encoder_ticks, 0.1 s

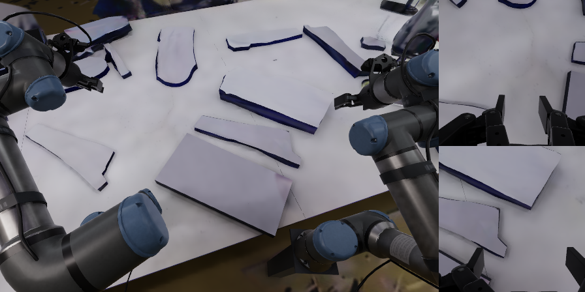R joints -72 -55 -112 -76 83 15, 378 -437 414, 47 2 -88, 2 -100 -2, 88. L joints -52 -61 -104 -84 70 44, 417 424 437, 47 -8 -88, -19 -98 -1, 39. Camera -164 -29 985, 55 3 -84, 4 -100 -1
1229,1427,774,1182,2991,2214,88,1452,1351,862,1091,2840,2550,39

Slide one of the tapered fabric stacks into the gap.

1229,1427,774,1182,2991,2214,88,1334,1223,951,1105,2839,2597,39
